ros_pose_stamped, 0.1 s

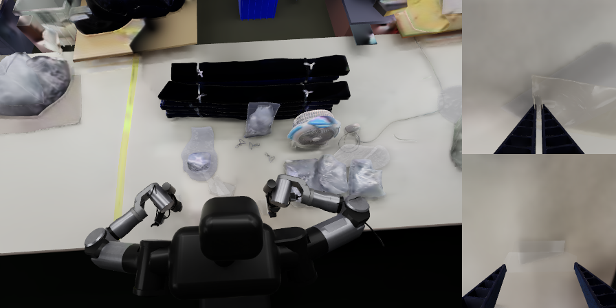R 217 -220 74, -1 0 -100, -100 -3 1, 84. L 253 264 17, 0 0 -100, 52 85 0, 8. Camera 20 -28 1292, 37 -2 -93, -6 -100 -1
right_pose: {position: {x: 0.2169, y: -0.2205, z: 0.0742}, orientation: {x: 0.717, y: -0.698, z: -0.002, w: 0.004}}
right_gripper: {position: 0.0838}
left_pose: {position: {x: 0.2531, y: 0.2643, z: 0.0172}, orientation: {x: -0.272, y: -0.962, z: -0.002, w: 0.000}}
left_gripper: {position: 0.0082}

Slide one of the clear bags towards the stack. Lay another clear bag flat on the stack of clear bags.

right_pose: {position: {x: 0.2166, y: -0.2206, z: 0.0740}, orientation: {x: 0.717, y: -0.697, z: -0.001, w: 0.004}}
right_gripper: {position: 0.0773}
left_pose: {position: {x: 0.2531, y: 0.2642, z: 0.0171}, orientation: {x: -0.272, y: -0.962, z: -0.002, w: 0.000}}
left_gripper: {position: 0.0000}
